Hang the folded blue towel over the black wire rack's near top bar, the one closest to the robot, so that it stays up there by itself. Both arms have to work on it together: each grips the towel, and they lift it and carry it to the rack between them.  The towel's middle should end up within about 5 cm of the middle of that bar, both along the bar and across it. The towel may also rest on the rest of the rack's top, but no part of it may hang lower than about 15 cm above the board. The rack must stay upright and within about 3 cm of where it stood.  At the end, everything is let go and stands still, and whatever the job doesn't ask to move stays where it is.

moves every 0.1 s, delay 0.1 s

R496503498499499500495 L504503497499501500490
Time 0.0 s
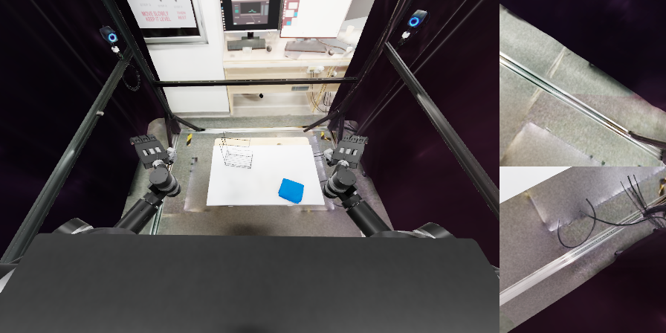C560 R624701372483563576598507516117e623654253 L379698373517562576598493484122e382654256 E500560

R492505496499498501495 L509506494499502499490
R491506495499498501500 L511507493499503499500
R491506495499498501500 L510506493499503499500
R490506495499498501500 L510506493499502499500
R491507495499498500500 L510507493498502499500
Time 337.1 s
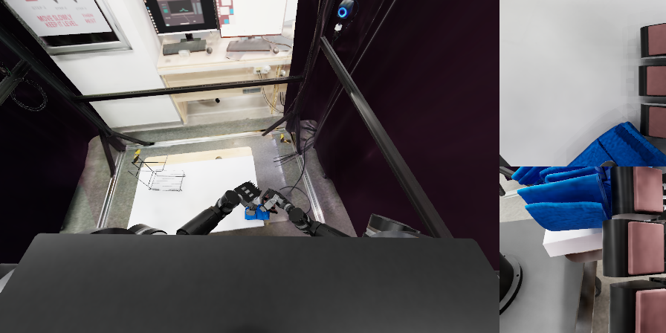C560 R518751323403501522506597524000e601650255 L498751325564567464523438425051e439635257 E500560

hold
hold
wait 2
L500500501499499500500
R500501500 L499500502
R500502500 L499500503
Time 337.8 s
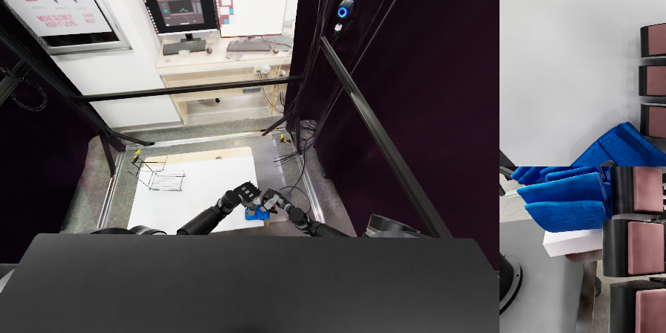C560 R518752323403501523506597524000e601650255 L498751325565567463523437426051e439635257 E500560

L499500503
R500501501 L499500502
R500502501 L499500502
R500502500 L499500503
R500502500 L499500503
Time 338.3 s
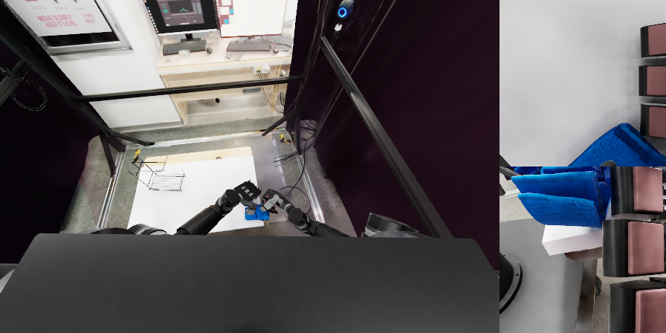C560 R518752323403501523507597524000e601650256 L498750326565567463523437426051e439635258 E500560

R501502501 L499500502
R501503501 L500501501
R500502500 L499500502
L499500503
R500502500 L499500503
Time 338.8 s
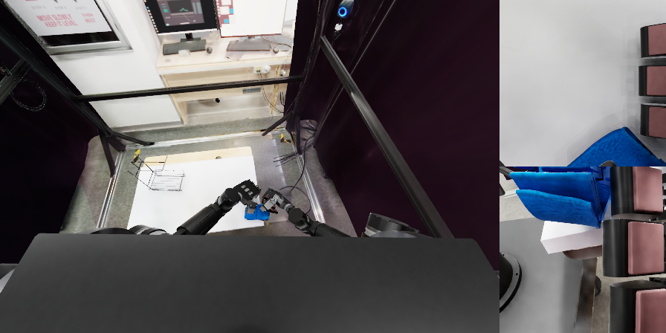C560 R514752324403501522506597524000e597650256 L494750327565567464523437426051e435635259 E500560

R500502500 L499500502
R500502500500500500514 L499500501501499499500
R500502500500500500508 L498500502
L497501501500498500500
R500502501 L498500501501498499500
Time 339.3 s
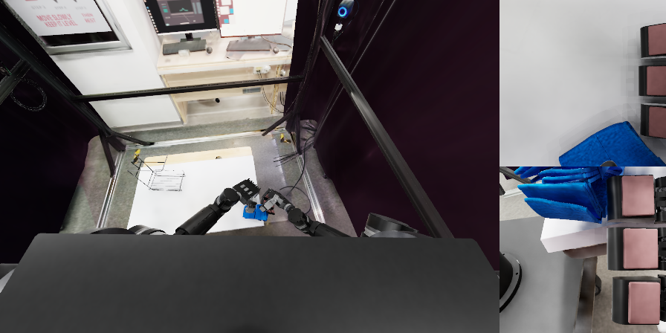C560 R514752324403501522507597524009e597650256 L493750329566567465524438425051e434636258 E500560

R500502501 L499500501
R501502500 L497502501500499500500
L497501501501498500500
R500501500 L498501501
L498501501500499499500
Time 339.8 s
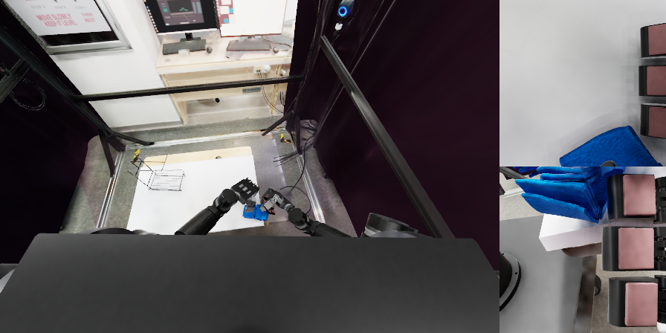C560 R514752324403501522507597524007e597650256 L492749329567567468525439425051e434637255 E500560

R500501500 L497500502501499499500
R501502500 L497501502
L498501501500498500500
L498500501
R500501501500500499508 L498501500501499499500
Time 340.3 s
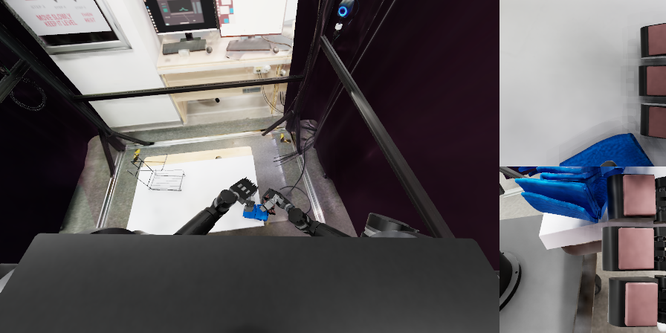C560 R514753324403502523507597524007e597650256 L491749330569566470526440425051e433638254 E500560

R501501501500500498508 L497501501
R501500501500500497500 L496502501501499500500
R502499501499501497500 L497501501501498499500
R502498502499501498500 L497501501
R502499502500501497500 L497501501501498500500
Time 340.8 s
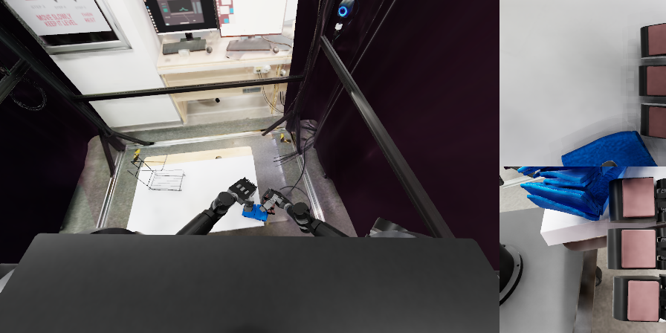C560 R515753324403507521512596524014e594650253 L490749330570566473526441424051e431640252 E500560

R502499502500501496500e479497485 L497501502
R502498503499502498500e472494486 L497502501501499499500
R502500500498501497500 L496501501
R503501501500500496500 L496501501501498500500
R502500501500502498500 L497501501
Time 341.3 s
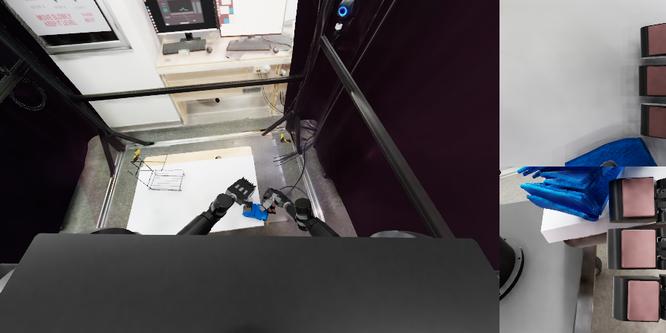C560 R515752324403513522518596523014e584648247 L489749331572565476527442423051e428642250 E500560

R504501500500499498509e491496498 L497501500
R504500500500500499509 L497501501501498499500
R505500502 L497501501
R505501500 L496502500501499500500
R506501500 L496501501502498499500
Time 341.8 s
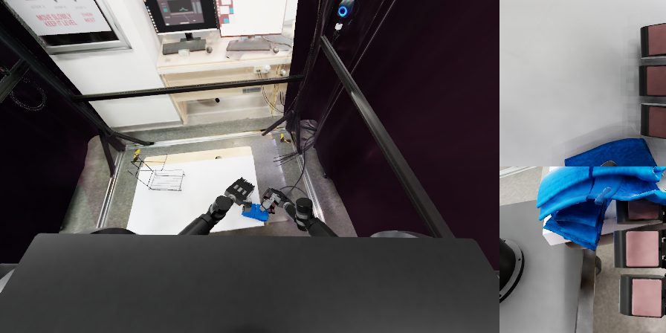C560 R515752324404514523520595523023e581647246 L488749331573565479528443423051e427643249 E500560

R506501500 L496501501
R505501501 L497502500
R504502501 L498501501
R504502501 L498501501
R505502500 L498501501
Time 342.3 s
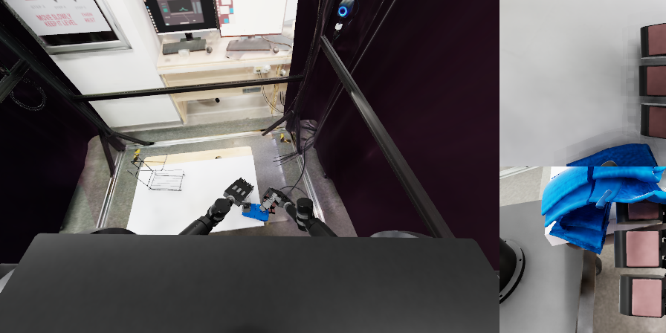C560 R516751324404514523519595523023e580646245 L488749331574564481529444423051e425644248 E500560

R505502500 L499500501
R502502501 L499500501
R502501501
R502501500
hold
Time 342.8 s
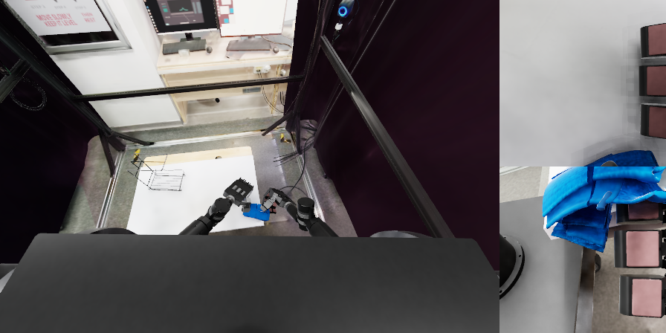C560 R517752324404515523520595523023e580646245 L487749331574564481529444423051e425644247 E500560

hold
hold
hold
R500499500501498496500
R499498500503497492500
R497498499503498494500
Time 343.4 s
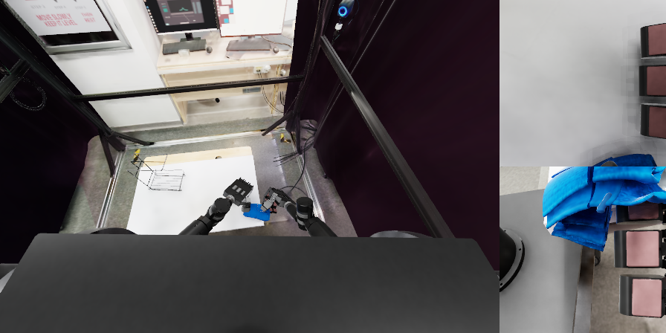C560 R517752324404520521525594525023e577645244 L487749331574564481529444423051e425644248 E500560

R498498499503498493500
R499498500504497491500
R497498499503498494500
R498498500503498494500
R498498500504497491500
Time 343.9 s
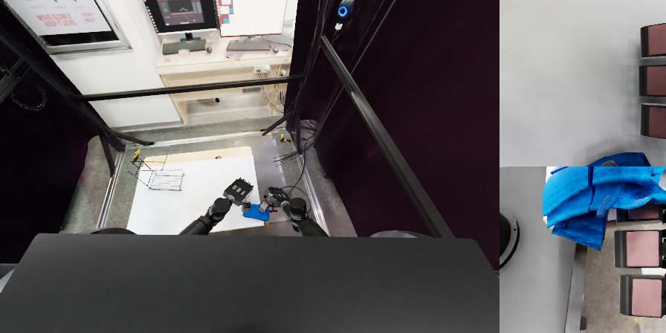C560 R517751324407532518536587532023e570642241 L487749331574564481529444423051e425644248 E500560

R498498499503498493500
R498498499503499496500
R499498499505499497500
R499498499505498497500
R500499499505498496500
